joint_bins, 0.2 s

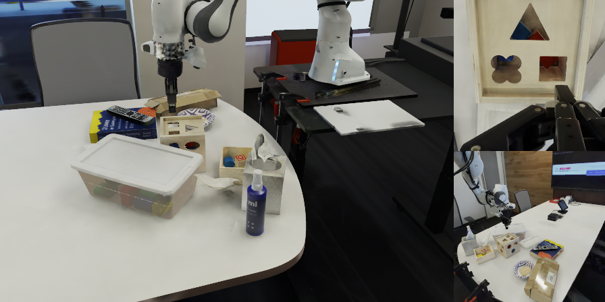R joints 15 35 1 -110 -2 146 23, 603 173 214, 0 0 -100, 13 99 0, 0. Camera 746 1370 786, -22 -83 -52, -97 25 1

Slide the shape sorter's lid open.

128 130 128 128 128 129 128 0
